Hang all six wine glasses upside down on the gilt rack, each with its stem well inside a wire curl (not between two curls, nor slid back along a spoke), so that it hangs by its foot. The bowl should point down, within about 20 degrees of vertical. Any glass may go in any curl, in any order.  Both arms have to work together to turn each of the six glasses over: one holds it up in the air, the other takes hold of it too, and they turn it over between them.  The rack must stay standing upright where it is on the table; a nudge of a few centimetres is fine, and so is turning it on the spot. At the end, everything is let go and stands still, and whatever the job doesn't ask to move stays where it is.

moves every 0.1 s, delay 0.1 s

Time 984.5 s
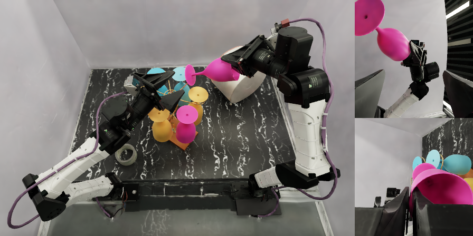C559 R534614374446529579551586502006 L498623357564481575471404500088

R489465472506495512495
R491468474506496511495
R493469476506496510495
R494470478506497509495
R496470479506497509495
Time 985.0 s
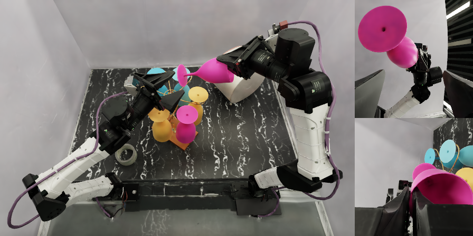C559 R530610369441526577543590503006 L498623357564481575471404500088

R495470479506497509495
R496471479506497509495
R497472481507498508495
R500473482507499507495
R502474484507499506495
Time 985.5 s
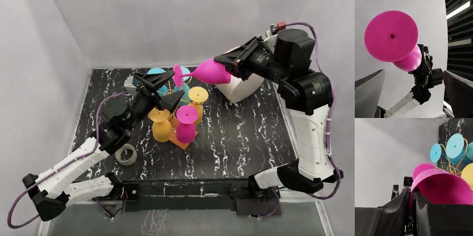C559 R527608367438524575540592504006 L498623357564481575471404500088

R502476486507499505495
R502477487507500505495
R503478487506500505495
R503479488506500505495
R503483491505500503495
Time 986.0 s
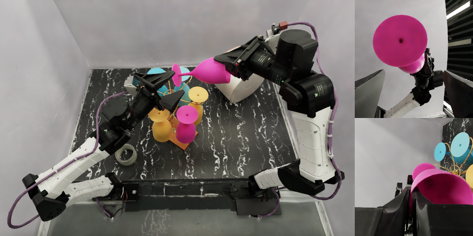C559 R527605365437520575537593506006 L498623357564481575471404500088

R502491495503500502495
hold
R498505504
R497507505
R498508505
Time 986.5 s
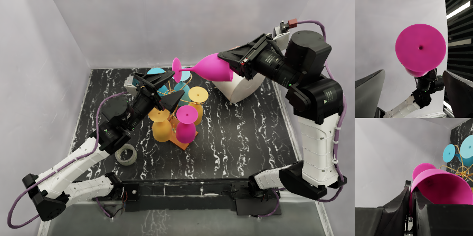C559 R528600362436514576534593512006 L498623357564481575471404500088

R498508505
R498508505
R499506505
R499504503
R500502502
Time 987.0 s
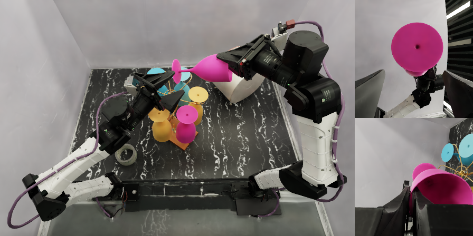C559 R528601363436515576534593510006 L498623357564481575471404500088

hold
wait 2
L498495508
L497492516
L497492516
L500497517
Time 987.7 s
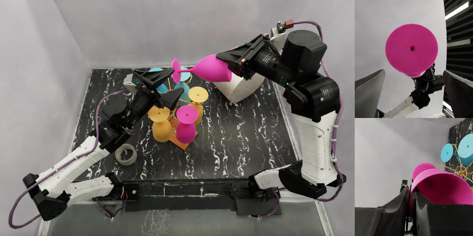C559 R527602363436516576534593510006 L497621360563480575471404499088

L504502513
L506502513
L505500512
L503497507
L501494505502502498500
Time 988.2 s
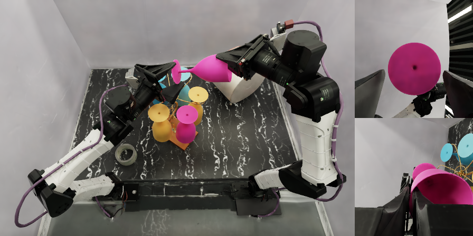C559 R527602363436516575535593509006 L498623366563484576473404501088

L500492506502502497500
L500492508502501497500
L501493509502501497500
L501494506502502497500
L500493503502502497500
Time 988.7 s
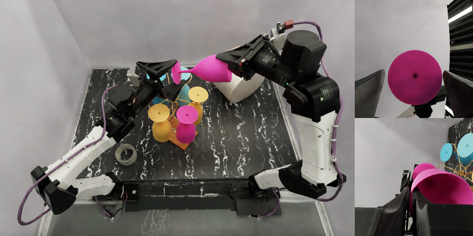C559 R527602363436516575535593509006 L499623369563484576473404502088

L499492501502502498500
L498492499502502498500
L498492499502501498500
L498495500
L499496500
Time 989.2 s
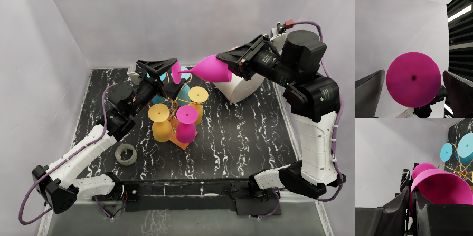C559 R527602363436516575535593509006 L499622369564483575472404501088

L499496500
L500498500
hold
hold
hold
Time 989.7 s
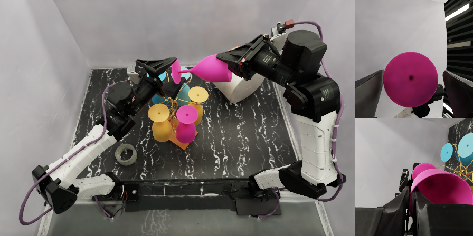C559 R527602363436516575535593509006 L499621369564481575471404500088

hold
L500501500500500500468
L500501500500500500468
L500500500500500500476
R499502501 L499500500500500500481
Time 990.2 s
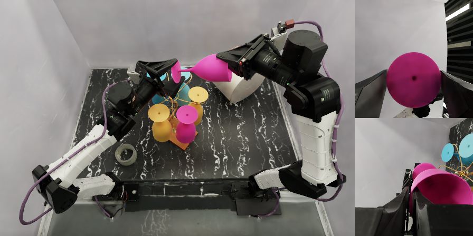C559 R527601363436515576534594510006 L499621369564481575471404500075

R500502501 L499500500500500500481
R500502501 L499500500500500500481
R502505500501500504495 L499499500501500504490
R504508499502500508495 L499499500502500509490
R507512498504500515495 L499495500504500515490
R509510496507500519495 L499488498507500520490
R507510496509499522495 L497484498509499522490
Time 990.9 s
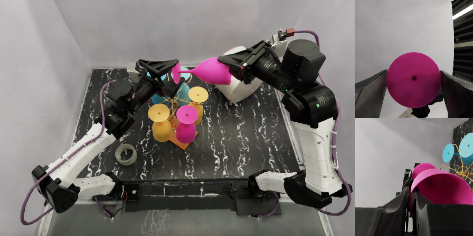C559 R529605363437509577526596509006 L499622370566487574480402501075

R505510497509498523495 L496483498509499523490
R503512500508497523495 L496484498509498523490
R503513501508497523495 L496485498508498523490
R502515500508498523495 L497485498508498523490
R502515499508498523495 L498487497507499523490
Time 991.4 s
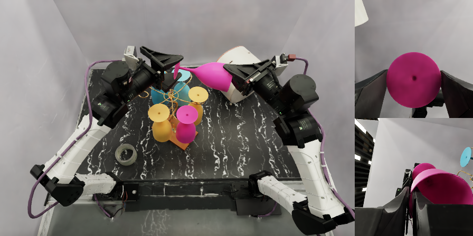C559 R533610361439483577497598519006 L499617370569500572509401491075

R502516499508498523495 L499487496507499523490
R501517499508499523495 L500487494508499523490
R501517498508499522495 L500487493508499522490
R500517498507499521495 L501488492507499521490
R500515498506499517529 L500491494506498517490
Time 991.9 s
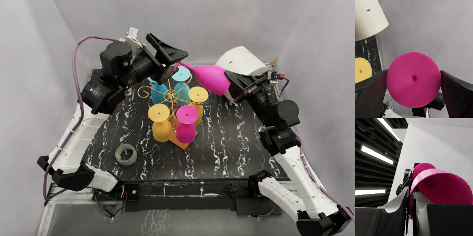C559 R534617362448460575469591527006 L500613370568515572538409483076

R500512497505499515529 L499494495505498514490
R499508498503499509525 L497498495503498509490
R501502499502500507500 L497504497501498508490
R513510493501501504500 L498507499500498505490
R522520486 L500508499500499505490
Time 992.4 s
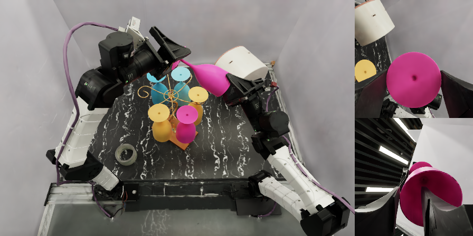C559 R533620361452450572457585531033 L500608369566518573547415478076

R523525485 L501509500499499504490
R520520489499502495500 L488505495503498507490
R511518498498504489500 L474503492506497511490
R503518509496505484500 L460501488509496514490
R497519517494506481500 L450496481511496515490
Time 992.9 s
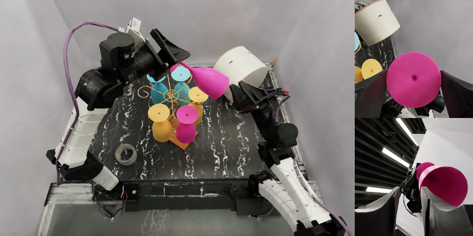C559 R543623357457448574460584537033 L499611368564522574554419478076

R494512516495505480500 L443492479513495515490
R493505515497505480500 L443494478512496515490
R493504516497505479500 L446498480511496517490
R492505517496505479500 L449503482510497518490
R494507513496504483500 L465505486506499515490
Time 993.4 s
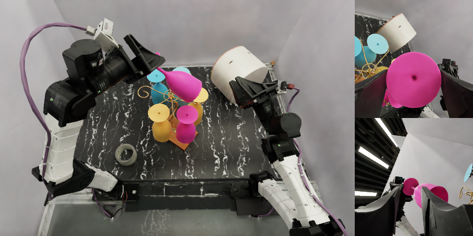C559 R542624362454459579481591536033 L479607362555520581567432471076

R494507512497504482540 L465504485507499515490
R494506513498503481540 L463502483508499516490
R494502513498503480540 L461502483508498516490
R494501513499503477517 L456502479509498519490
R494504511499503475512 L456502477510498521490
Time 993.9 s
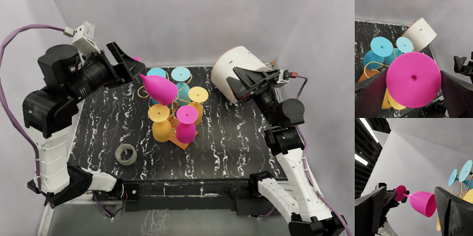C559 R541622367451469581501593536080 L464608360546523586580448471076

R495506508499502479500 L467504481507499518490
R499507507500502477500 L470511483505500520490
R502509506500502475500 L472516484503500523490
R506507506500502471500 L473527489499501526490
R507504504501501470500 L477535491496503528490
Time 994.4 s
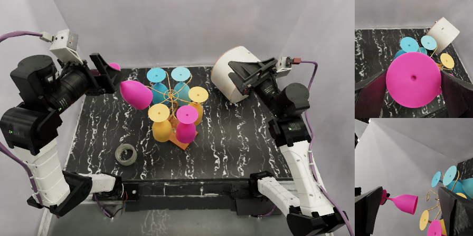C559 R541620370448481583525590537087 L450609354535524590591471472076

R507507503500500471500 L490544498492506526490
R507511502498499472500 L500551505490508523490
R506514501497499475500 L506550509489508519490
R506513499498498477500 L510546513493507515490
R506514498498498479500 L511538515497505512490
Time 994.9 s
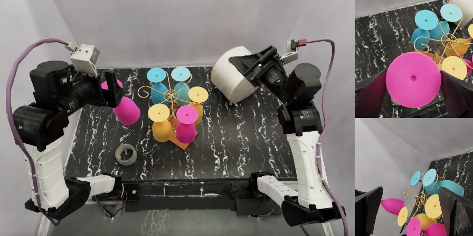C559 R544618373446495584551577537087 L447626354533544583594493467076

R506515498498498481500 L511533515500504509490
R505514498498498484500 L509522514503503506490
R503513497499498486500 L507515514505501504490
R503511497499498488500 L507511511506501503490
R502508497499498490500 L506509509505501502490
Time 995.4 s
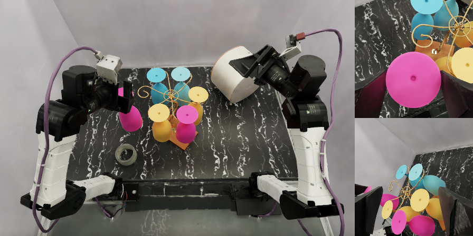C559 R546620373446506584565567537087 L452640358533553578592501461076

R502507497499498491500 L504507507505501501490
R502506497500498493500 L503505507504500501490
R502506497500498494500 L503506506504500501490
R501505497500498495500 L504506505503500501490
R501504497500498495500 L503507505503500501490
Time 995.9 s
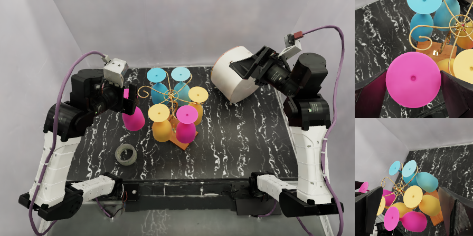C559 R547621373446510584570561538087 L454644360533552579591503459076

R500503497500498495500 L503506504
R500502497500498496500 L501504503
R500503498500498497500 L500501502
R500502498 L499499502
R500502498 L499499501
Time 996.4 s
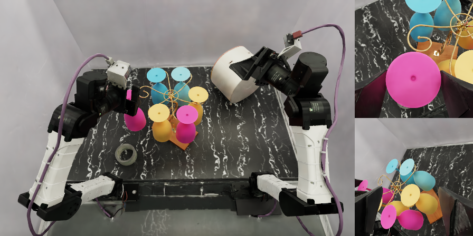C559 R548622373446512583572558538087 L455646361533552579591504459076

R499502498 L499500501
R499501498
hold
hold
hold
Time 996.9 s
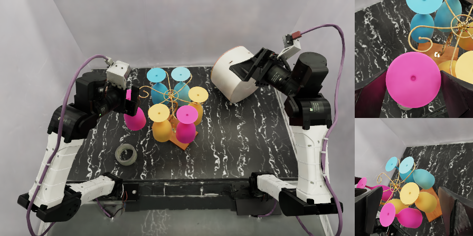C559 R548623373445513582572557539087 L454646361533550580591505459076

hold
hold
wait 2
L510502502
L519503505
L528504508501500501490
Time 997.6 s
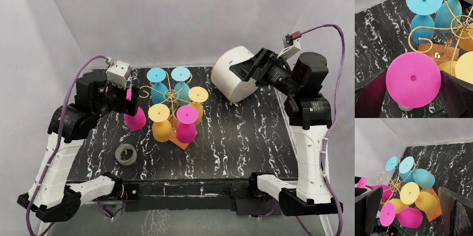C559 R548623373445513582572557539087 L456646361533550580591506458076

L530505512
L528504514503496501490
L525502514505494501490
L523499515506494502490
L521497515506493502490
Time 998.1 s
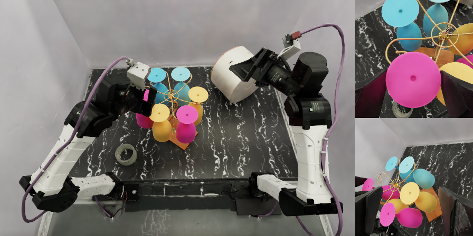C559 R548623373445513582572557539087 L468647363535548580588511454076

L518498519504493501490
L515497521503494500490
L510495523501495498490
L507492524499496497490
L502490524497496496490
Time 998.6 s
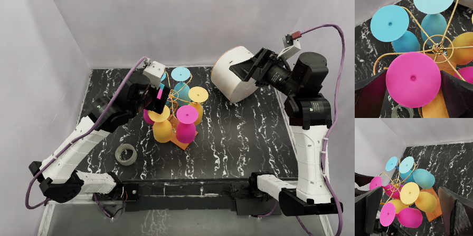C559 R548623373445513582572557539087 L476650368531548582589517457076

L499491524495497496490
L497495521492499496490
L495500518489500497490
L492503514487500498490
L491505511486501498490
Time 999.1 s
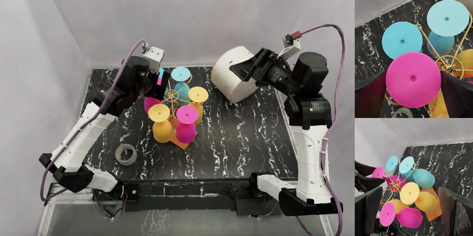C559 R548623373445513582572557539087 L475647379528551581591512461076

L489504508487501498490
L487503509489501498490
L485502507491500498490
L484502506493500499490
L483501503496501499490
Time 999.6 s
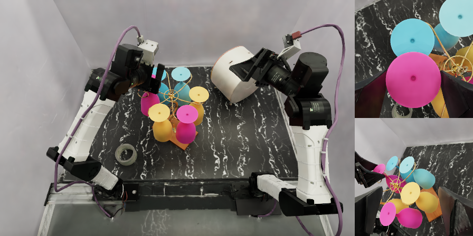C559 R548623373445513582572557539087 L470649382529561574591505460076

L483500501
L484500497500501499490
L483499494
L484497491503500499490
L487493489504501497490
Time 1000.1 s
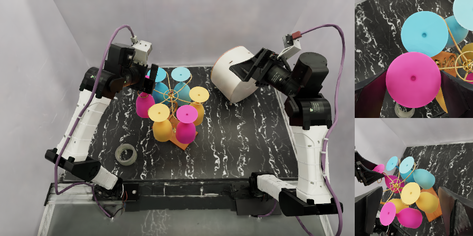C559 R548622372445513582572557539087 L465651382529563572591504460076

L491492487505501497490
L493493486505501496490
L497493487504501496490
L499494487504501496490
L502494488504501496490
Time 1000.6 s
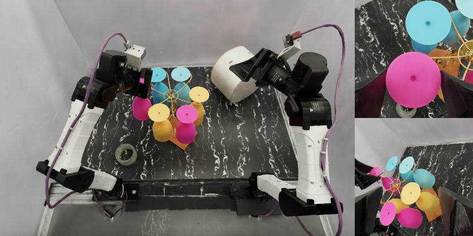C559 R548622372445513582572557539087 L461650378530559575591504459076

L504496487503500496490
L503496489502500497490
L504495492503499496490
L504496495503498496490
L505498496502498496490
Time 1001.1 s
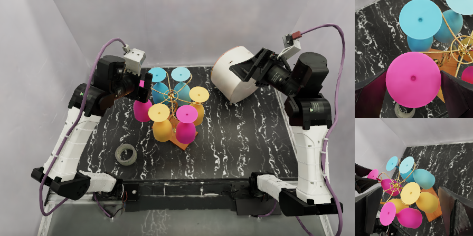C559 R548622372445513582572557539087 L463649374533556576590504457076

L506496498503498495490
L507495501504498495490
L505495501504497495490
L503495501503498496490
L501494501502497496490
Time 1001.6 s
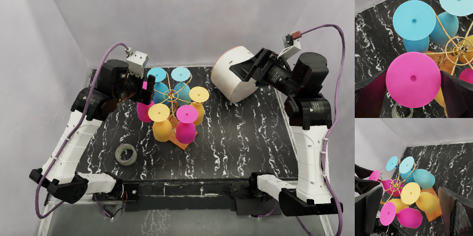C559 R548622372445513582572557539087 L465650374534553578590504457076

L499494500501498496490
L499495499500498497490
L499496499500498497490
L500496498
L499497499
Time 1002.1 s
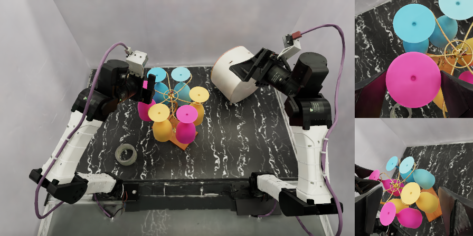C559 R548622372445513582572557539087 L466649374534552579591503458076

L499497499
L499498500
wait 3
L500504501501500500490
L500509501502500500490
L500515501503500500490
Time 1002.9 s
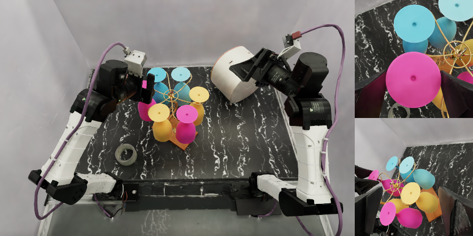C559 R548622372445513582572557539087 L466649374535550579591501459076

L500519501
L500516503503500500490
L501512504504501500490
L502508504503501500490
L501504503
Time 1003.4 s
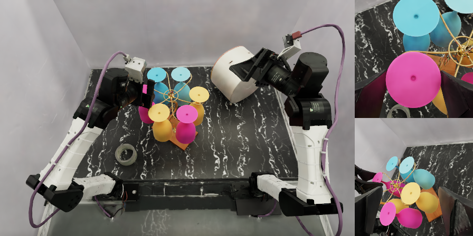C559 R548622372445513582572557540087 L465655373534549580592502460076

L501501503502501501514
L501502502501501501514
L501504501501501501513
L500506500
L500507500
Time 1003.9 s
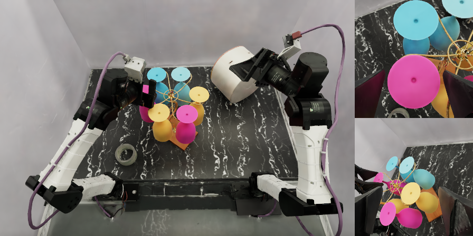C559 R548622372445513582572557540087 L465654374535545582592501460088

L500505500
L500503500
L500503500
L500503500
L498491494
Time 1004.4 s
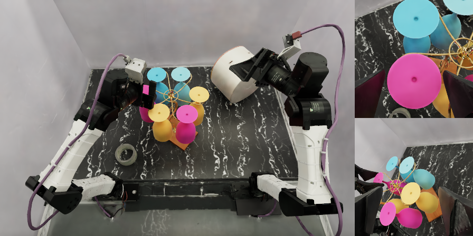C559 R548622372445513582572557540087 L465655374535546582591503460088

L495479489
L490464476
L485452466
L485464466
L486482470495499502500
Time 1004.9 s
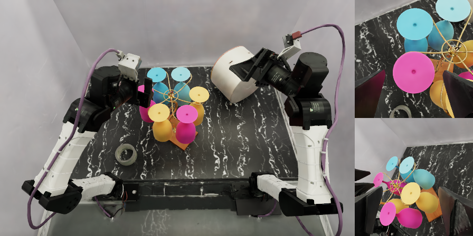C559 R548622372445513582572557540087 L463642369536542583591503459088

L488500477493499503500
L490505482493499503500
L492502485495499502500
L493497486497499501500
L493493486
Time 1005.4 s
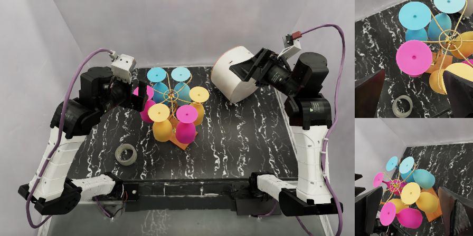C559 R548622372445513582572557540087 L460640362535546581591504458088

L493492486
L493492487
L494494489
L495496492
L496497494
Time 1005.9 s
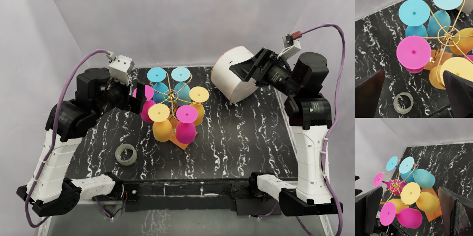C559 R548622372445513582572557540087 L459638360535546581591505458088

L497497495
L497497495
L497497495
L498497496
L499498497
